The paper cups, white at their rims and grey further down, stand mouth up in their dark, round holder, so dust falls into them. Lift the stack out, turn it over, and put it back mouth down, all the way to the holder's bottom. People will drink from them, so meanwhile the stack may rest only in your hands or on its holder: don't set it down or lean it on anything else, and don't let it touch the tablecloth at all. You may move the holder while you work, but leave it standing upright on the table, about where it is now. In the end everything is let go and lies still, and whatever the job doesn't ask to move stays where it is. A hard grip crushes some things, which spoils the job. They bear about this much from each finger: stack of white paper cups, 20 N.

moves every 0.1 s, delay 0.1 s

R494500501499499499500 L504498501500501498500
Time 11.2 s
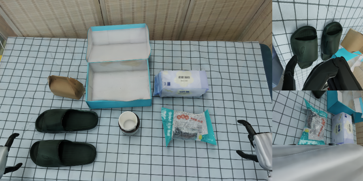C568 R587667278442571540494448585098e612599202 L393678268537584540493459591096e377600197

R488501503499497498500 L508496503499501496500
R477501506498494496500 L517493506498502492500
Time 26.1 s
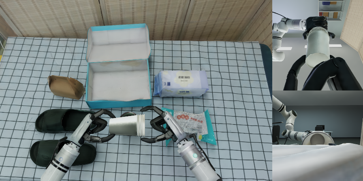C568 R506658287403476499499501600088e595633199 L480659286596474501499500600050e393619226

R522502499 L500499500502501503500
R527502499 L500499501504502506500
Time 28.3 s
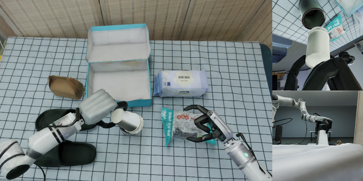C568 R542657287403477499498501600089e609608206 L485655293560576476564472572050e399578242

L506501503510507514500
L504501501505504508500
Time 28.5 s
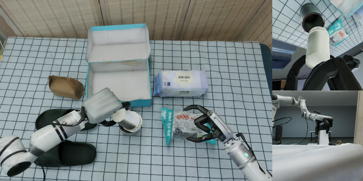C568 R542657287403477498498501600089e609608206 L486655294550584480570474566050e401575243

L503502500503504506500
L501505502506504509500
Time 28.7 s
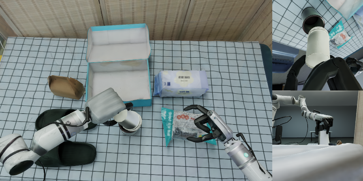C568 R542657287403477498498501600089e609608206 L487655294545587481574476563050e403574244

L502504502505503508500
L503502500503503505500
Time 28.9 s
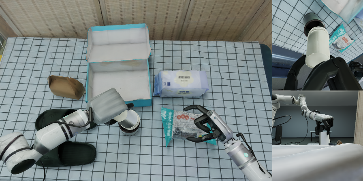C568 R542657287403477498498501600089e609608206 L487656295539591483577478560050e404573245

L501502501503503504500
L500501501502501502500
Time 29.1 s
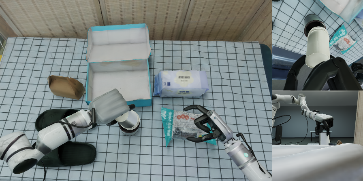C568 R542657287403477498498501600089e609608206 L488657295535592484579480558050e405572245

hold
hold
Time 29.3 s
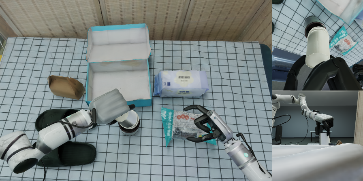C568 R542657287403477498498501600089e609608206 L487657295534593485579480558050e406572245

hold
hold
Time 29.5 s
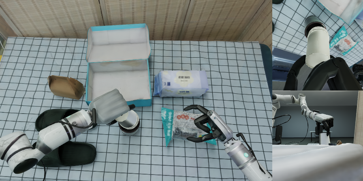C568 R542657287403477498498501600089e609608206 L487657295534593485579480558050e406572245

L501505499
L500511498
L499516499498500503500
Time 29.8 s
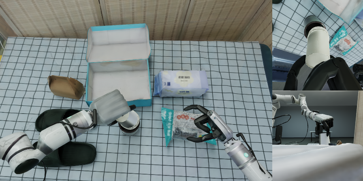C568 R542657287403477498498501600089e609608206 L488658295534593485579480557050e406573246

L499517500498500505500
L504515501498500508500
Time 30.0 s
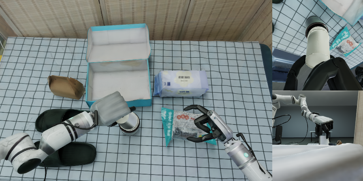C568 R542657287403477498498501600089e609608206 L487661294532594484580483558050e407574247

L508514502496500511500
L511516502496500511500
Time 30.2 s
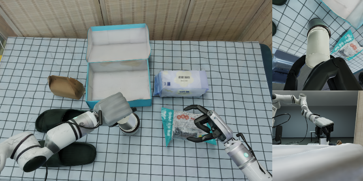C568 R542657287403477498498501600089e609608206 L488665295525595482580489559050e411573249

L511521503497501510500
L507526500498501506500
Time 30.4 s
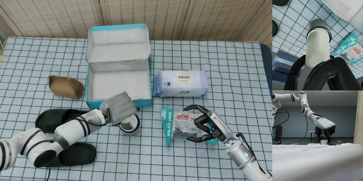C568 R542657287403477498498501600089e609608206 L490668296518596480581497559050e417572251

L503526500
L500522500
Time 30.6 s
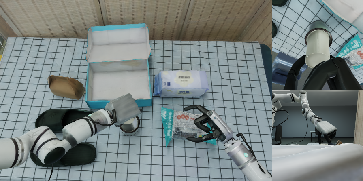C568 R542657287403477498498501600089e609608206 L492673296515597479581500558050e421574253

L500517501
L499514501
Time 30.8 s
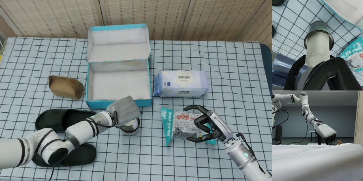C568 R542657287403477498498501600089e609608206 L492677296515597478581501558050e422577254

L499512500
L499510501
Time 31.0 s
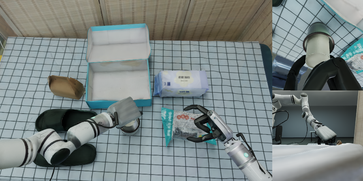C568 R542657287403477498498501600089e609608206 L492680295515596478581501558050e422580255

L499508501
L498507501
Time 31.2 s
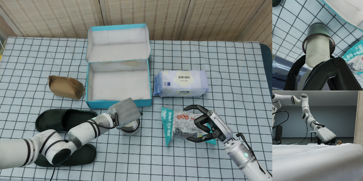C568 R542657287403477498498501600089e609608206 L492682295515596478581501558050e422581255

L499507501
L499507501
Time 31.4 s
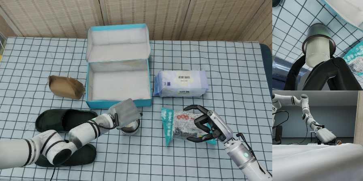C568 R542657287403477498498501600089e609608206 L492683295515596478581501558050e422583255

L499507501
L498504501
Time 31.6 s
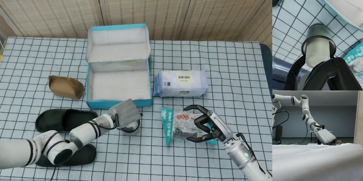C568 R542657287403477498498501600089e609608206 L492684295515596478581501558050e422584256

L499502501
hold
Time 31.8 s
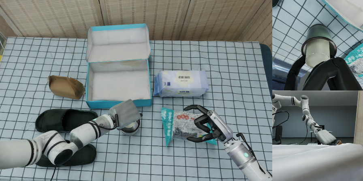C568 R542657287403477498498501600089e609608206 L492685295515596478581501558050e422585256

hold
L498500501
L498500501
hold
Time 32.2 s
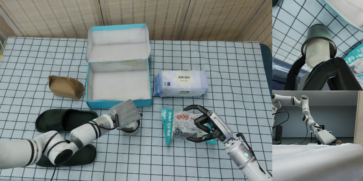C568 R542657287403477498498501600089e609608206 L492685295515596478581501558050e422585256

hold
hold
L500500501500500500533
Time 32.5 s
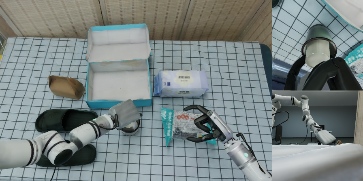C568 R542657287403477498498501600089e609608206 L492685296515597478581501558050e422585256

L500500500500500500533
L500500500500500500515
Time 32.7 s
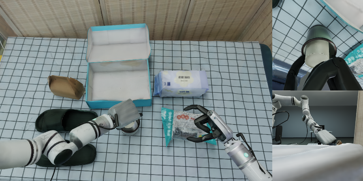C568 R542657287403477498498501600089e609608206 L492685296515597479581501558064e422585256

L500500499500500500505
hold
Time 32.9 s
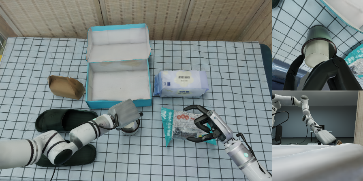C568 R542657287403477498498501600089e609608206 L492685296515597479581501558071e422585256

hold
hold
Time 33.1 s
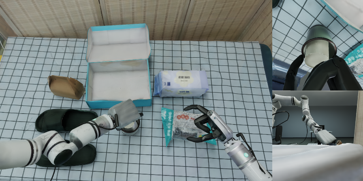C568 R542657287403477498498501600089e609608206 L492685296515597479581501558071e422585256

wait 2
L501496500
L501492500
L500482500
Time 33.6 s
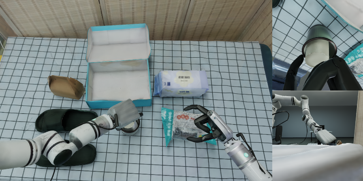C568 R542657287403477498498501600089e609608206 L491684296515597479581501558071e422584255

L498475499
L490469498
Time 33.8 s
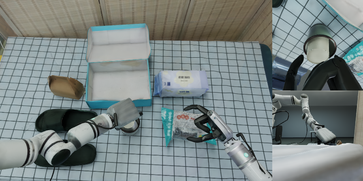C568 R542657287403477498498501600089e609608206 L491681295515597478581501558071e421580255

L482469494
L472471492
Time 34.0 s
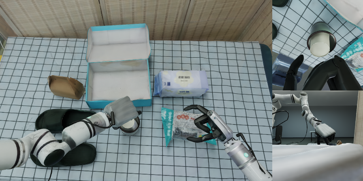C568 R542657287403477498498501600089e609608206 L489674294515597478581500558071e418575253

L467473491
L473481494
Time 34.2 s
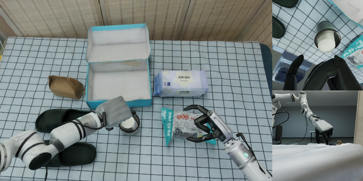C568 R542657287403477498498501600089e609608206 L483669292515596478581500558071e413569249

L481487496
L492494497
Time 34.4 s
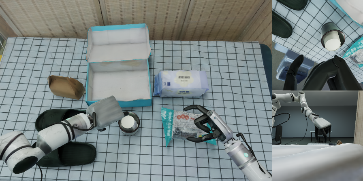C568 R542657287403477498498501600089e609608206 L478665291515597479581500558071e408566245

L497498500
hold
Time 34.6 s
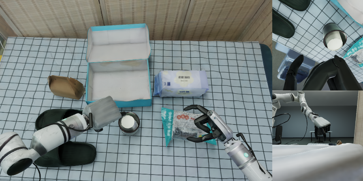C568 R542657287403477498498501600089e609608206 L477664291515597479581500558071e407565244

hold
hold
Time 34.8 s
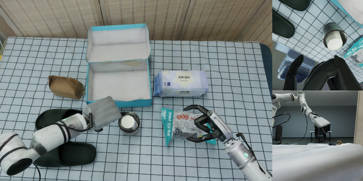C568 R542657287403477498498501600089e609608206 L477664291515597479581500558071e407565243

hold
hold
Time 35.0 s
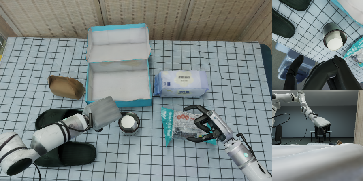C568 R542657287403477498498501600089e609608206 L477664291515597479581500558071e407565243

hold
hold
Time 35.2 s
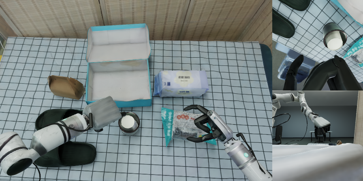C568 R542657287403477498498501600089e609608206 L477664290515597479581501558071e407565243

hold
hold
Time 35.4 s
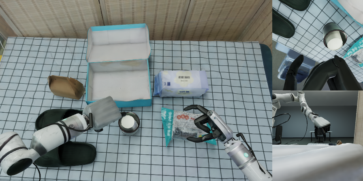C568 R542657287403477498498501600089e609608206 L477664290515597479581501558071e407565243

hold
hold
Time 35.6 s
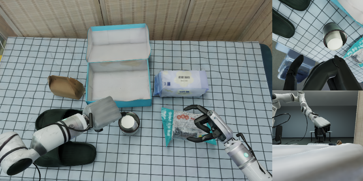C568 R542657287403477498498501600089e609608206 L477664290515597479581501558071e407565243

hold
hold
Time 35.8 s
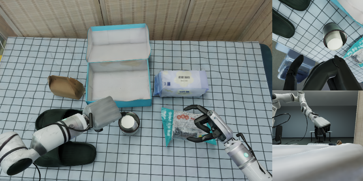C568 R542657287403477498498501600089e609608206 L477664291515597479581501558071e407565243

done
